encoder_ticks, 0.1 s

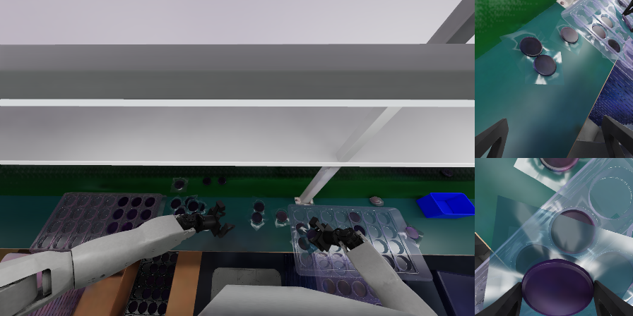R joints 24 -34 9 92 11 -30 41, 320 -316 97, 21 31 -93, 73 -68 -6, 62. L joints 22 57 -77 -99 56 8 11, 362 113 194, 25 -73 -64, -76 -56 34, 84. Torso joints -30. Base. Camera 164 59 1012, 56 2 -83, 2 -100 -1
2319,1666,2148,3097,2168,1702,2519,62,2294,2700,1172,920,2685,2137,2175,84,-30,0,0,2048

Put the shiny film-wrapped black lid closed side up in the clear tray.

2323,1666,2148,3097,2192,1655,2486,50,2287,2715,1163,895,2639,2132,2129,84,-30,0,0,2048
